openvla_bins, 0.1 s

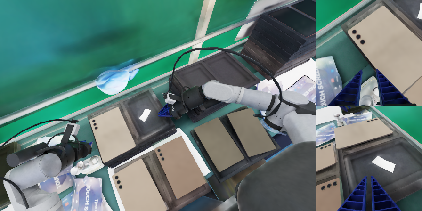R 7 45 769, -82 40 40, -14 -83 54, 12. L -322 168 691, 8 -10 99, 99 13 -7, 31. Camera 868, 0 -45 -89

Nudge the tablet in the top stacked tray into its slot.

112 137 135 132 133 121 0 127 127 131 125 130 132 48
